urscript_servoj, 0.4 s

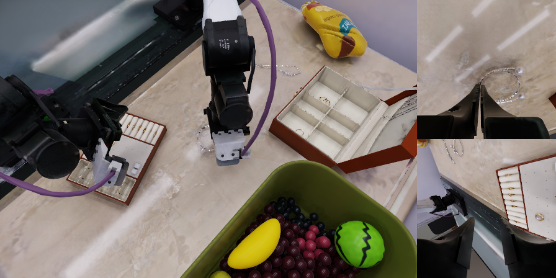R joints 5 73 40 -35 -46 23, 211 -154 125, 20 74 -64, -5 -64 -76, 39. L joints -40 130 103 -45 0 1, 370 -1 31, 23 -20 -95, -66 -75 0, 3. Camera 543 -255 622, -30 34 -89, 75 66 0
servoj([0.0829, 1.2746, 0.7064, -0.6075, -0.8036, 0.3927]) # right
rq_move(142) # right
servoj([-0.7058, 2.2746, 1.8031, -0.7823, -0.0012, 0.0253]) # left
rq_move(247) # left

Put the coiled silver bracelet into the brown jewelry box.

rq_move(139) # right
servoj([-0.7044, 2.2612, 1.7976, -0.7757, -0.0016, 0.0238]) # left
rq_move(255) # left
